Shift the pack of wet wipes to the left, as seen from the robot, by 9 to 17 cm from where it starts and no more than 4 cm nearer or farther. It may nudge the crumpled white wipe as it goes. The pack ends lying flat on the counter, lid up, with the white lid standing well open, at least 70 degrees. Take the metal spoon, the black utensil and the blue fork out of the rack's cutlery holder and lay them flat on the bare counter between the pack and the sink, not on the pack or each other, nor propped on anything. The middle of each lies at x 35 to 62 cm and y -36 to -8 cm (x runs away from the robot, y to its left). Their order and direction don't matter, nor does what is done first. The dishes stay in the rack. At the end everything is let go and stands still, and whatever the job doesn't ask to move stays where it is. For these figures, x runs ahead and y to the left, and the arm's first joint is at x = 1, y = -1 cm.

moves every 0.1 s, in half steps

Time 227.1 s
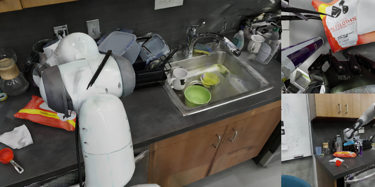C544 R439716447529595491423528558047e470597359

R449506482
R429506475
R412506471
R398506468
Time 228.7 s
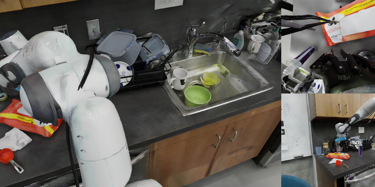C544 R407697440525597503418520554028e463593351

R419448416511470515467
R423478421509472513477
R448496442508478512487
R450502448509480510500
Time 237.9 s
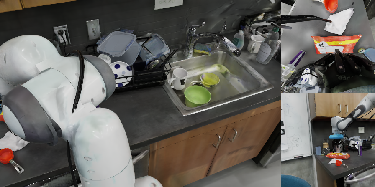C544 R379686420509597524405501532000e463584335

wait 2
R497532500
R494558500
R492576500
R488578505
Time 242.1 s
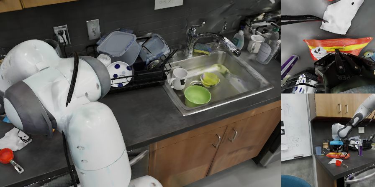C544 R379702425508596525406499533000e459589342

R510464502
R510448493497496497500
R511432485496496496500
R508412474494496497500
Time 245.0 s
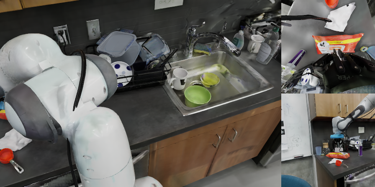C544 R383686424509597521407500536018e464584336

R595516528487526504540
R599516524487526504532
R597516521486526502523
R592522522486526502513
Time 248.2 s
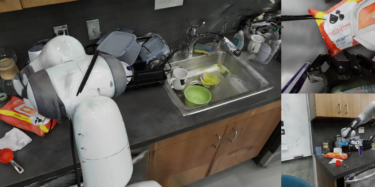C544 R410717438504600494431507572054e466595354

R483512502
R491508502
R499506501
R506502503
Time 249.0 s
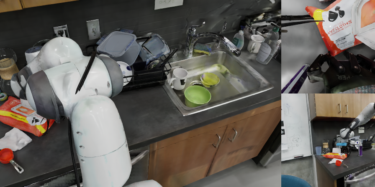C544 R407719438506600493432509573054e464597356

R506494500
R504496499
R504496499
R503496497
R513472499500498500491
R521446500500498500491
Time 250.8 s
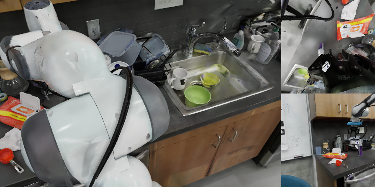C544 R430657423494598516413487547045e486574306

R627444480525466515500
R614470495522470512500
R600486507521472511500
R567500509517478509500
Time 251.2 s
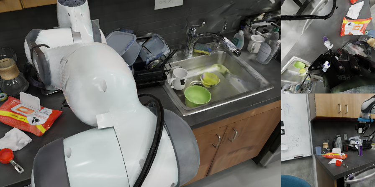C544 R446650422487596524409479535045e493575293

R566504516515480508500
R570506523515480508500
R579506531517480509500
R567506526515484508500
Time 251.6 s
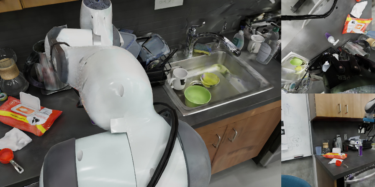C544 R457649426482594528407475526045e496575291

R568504528515484508500
R569504529517482507500
R579502534517480507500
R565502528514484506500
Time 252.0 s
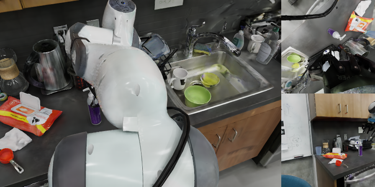C544 R470649430476592531406470517045e499576292

R566502529514484506500
R567500536517482507500
R576498542518480508500
R560498540515484505500
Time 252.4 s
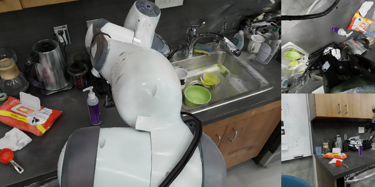C544 R482649433471589534406466508045e501576292

R563498546515484505500
R565498552517482504500
R575498556518482505500
R565498552515486502500
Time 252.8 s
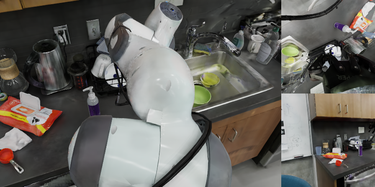C544 R492649437465586537407463500045e504576295

R567500553515486502500
R568498557514484504500
R576500561514480504500
R565500552513484502500
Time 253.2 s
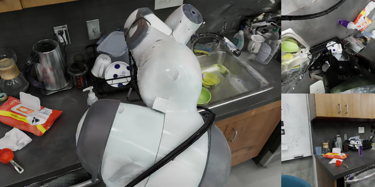C544 R503649443460583539409460491045e504576301

R568500557511484501500
R568500560513484502500
R576502566514482501500
R568504560513486499500
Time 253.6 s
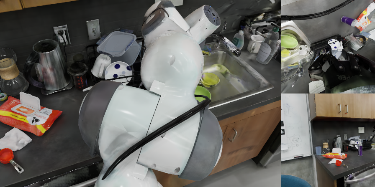C544 R512649448454579541411458483045e503575310

R570506563511486498500
R572508567511484498500
R581510575511484498500
R572512567510486496500
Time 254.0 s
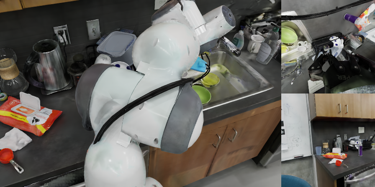C544 R520649454449576542414456476045e499576321

R577520571510488493500
R580524574510486493500
R587524575510486496500
R581526567510488496500
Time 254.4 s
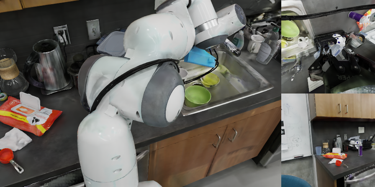C544 R530649462446573542416457468045e495582339

R576528563507490496500
R565528557507490496500
R557522554507490499500
R553520547507492499500
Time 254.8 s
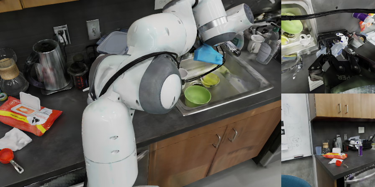C544 R537651468444572541417457463045e496588350

R547518541507494499500
R543516536507494499500
R539514532507494499500
R537514529508496500500
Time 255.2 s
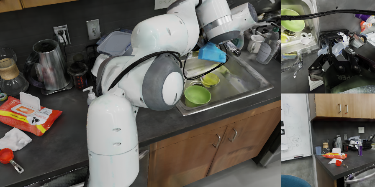C544 R540652471444572540418458461045e499592355

R535516527507496502500
R534516526507496502500
R531514523507498502500
R529514520506498500500
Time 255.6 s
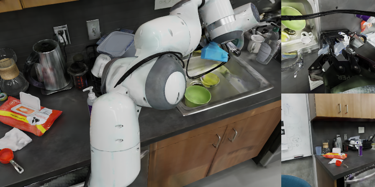C544 R543652473443571540419458459045e501594358

R525512515
R521512514
R521512514506500500500
R519512512506500500500
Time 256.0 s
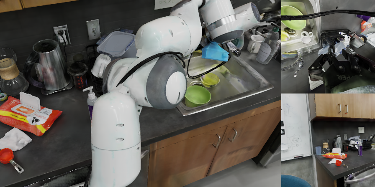C544 R543652474442571540419458458045e502595358

R519512510
R515508508
R508504506
R501500504
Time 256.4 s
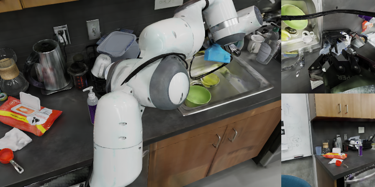C544 R546654475442570541419459458045e503597359

R497498503
R497498503
R499498501
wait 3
R484510509
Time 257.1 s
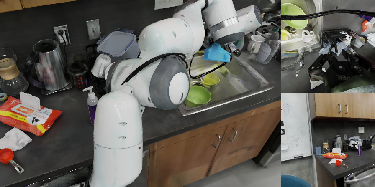C544 R545654475442570541419459457045e503597360

R472518517
R466522519
R465526518
R470526514499504501500
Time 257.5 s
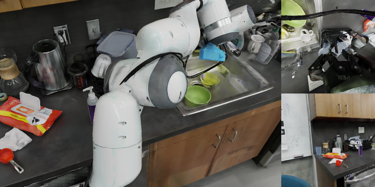C544 R541656479443571541419460456045e502597360

R474522510498506504500
R478518506498506504500
R483516505498506504500
R484516503498504504500
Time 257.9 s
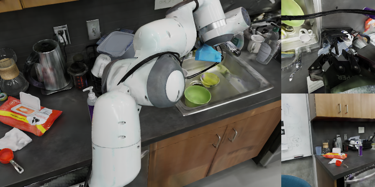C544 R539658480443571542419460457045e501598361

R484518503
R484518503
R487514501
R490510501
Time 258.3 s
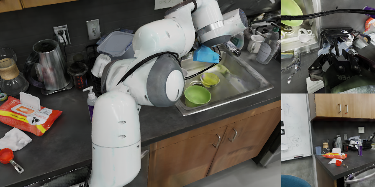C544 R538660481443570542419460457045e500598362

R493506498
R494506497
R494506497
R494506497
R494504497
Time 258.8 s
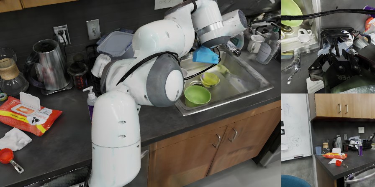C544 R537661482442570542419459457045e500598362

R496500496
R496498496
R499496496
R499494496
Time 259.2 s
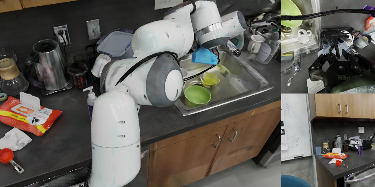C544 R537662482442570542419459458045e500598362

R499492496
R500494497
R500496497
hold
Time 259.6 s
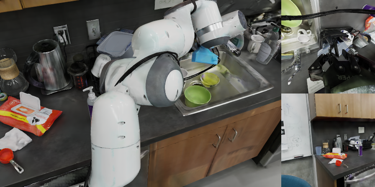C544 R537660481442570542419458458045e500597361

hold
hold
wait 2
R501502501499500499460
R503502500499500499460
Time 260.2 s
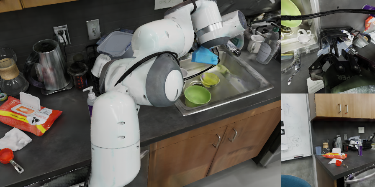C544 R536660481442570542419458458037e499597361

R501502501499500499460
R503502500499500499469
R501502501499500499479
R503502500499500499486
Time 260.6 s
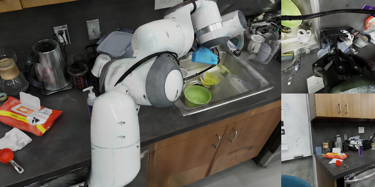C544 R536660481442570542419458458014e499597361

R503502500499500499486
R503502500499500499486
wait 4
R501484499
R501464499
R503440497
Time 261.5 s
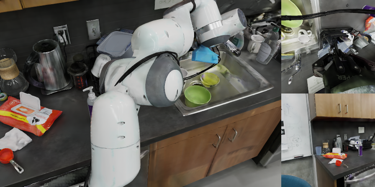C544 R537659481443571542418459459014e499597361

R499420496
R498392491
R495374488503498506490
R495360486503496506490
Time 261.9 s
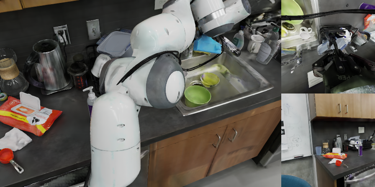C544 R538646481445572543417461460014e500595358

R497356484501496507490
R498398486500496506490
R496440490498496504490
R495478494498494504490
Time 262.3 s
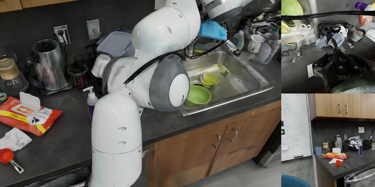C544 R538631480445571544417461460014e502593356

R492496497498494504490
R492498497498494504490
R492498497500494506490
R496496498498496504490
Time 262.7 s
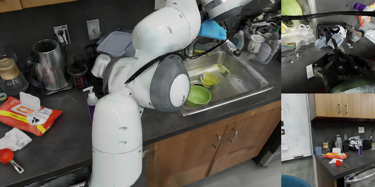C544 R537631479444571543418460459014e502593356

R499496501
R500496503
R498496504
R497498503
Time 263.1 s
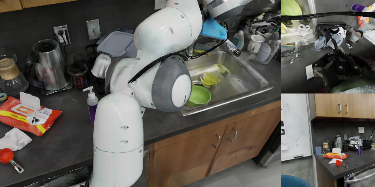C544 R537631479443571542419459459014e503594356

R497498503
hold
hold
hold
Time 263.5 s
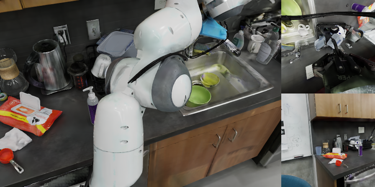C544 R537630479443571542419459459014e503594357

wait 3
R497502470506498495490
R492504440511498488490
R486506413518496481490
R479502411518496484490
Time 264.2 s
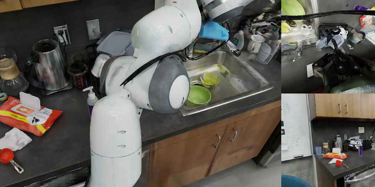C544 R539631477447572544417464458014e501591353

R466510399519492485490
R459524392521492484490
R455536384521490481490
R454534401518490487490
